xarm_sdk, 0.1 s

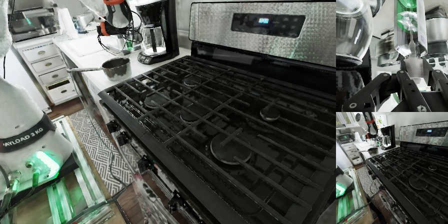R 556 469 208, 61 57 -55, -68 73 0, 28. Camera 114 -512 377, 44 67 -60, 78 -62 -13
arm.set_servo_cartesian([556.2, 469.0, 208.3, 179.5, 56.8, -137.7])
arm.set_gripper_position(269)

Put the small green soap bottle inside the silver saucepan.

arm.set_servo_cartesian([502.8, 419.0, 229.5, 179.6, 56.3, -124.6])
arm.set_gripper_position(0)
